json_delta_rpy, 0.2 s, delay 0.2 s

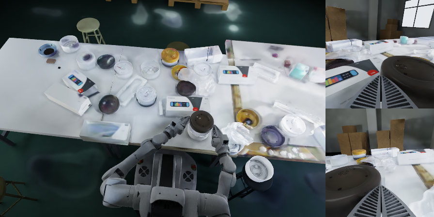R 548 -306 170, 95 14 -28, 13 -99 -6, 0. L 601 -121 169, 75 -60 -27, -61 -79 5, 0. Camera -112 25 1411, 53 3 -85, 10 -99 2

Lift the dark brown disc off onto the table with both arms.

{"right": {"position": {"x": -5.6, "y": 20.6, "z": -1.1}, "rotation": {"roll": 0.1, "pitch": -0.1, "yaw": 0.9}}, "left": {"position": {"x": -7.7, "y": 21.0, "z": -1.3}, "rotation": {"roll": 0.1, "pitch": 0.3, "yaw": 1.3}, "grip": 0.01}}
